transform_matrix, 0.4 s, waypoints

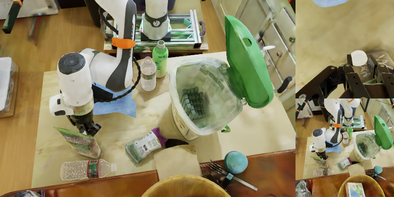R 640 -285 59, 24 -13 -96, 49 87 1, 28. Camera 881 -47 822, -45 0 -89, 1 100 -1
matrix: -0.836 0.493 0.241 0.640 0.476 0.870 -0.128 -0.285 -0.273 0.007 -0.962 0.059; gripper: 0.028

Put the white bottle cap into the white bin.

matrix: -0.841 0.493 0.222 0.628 0.477 0.870 -0.126 -0.280 -0.255 0.000 -0.967 0.066; gripper: 0.000
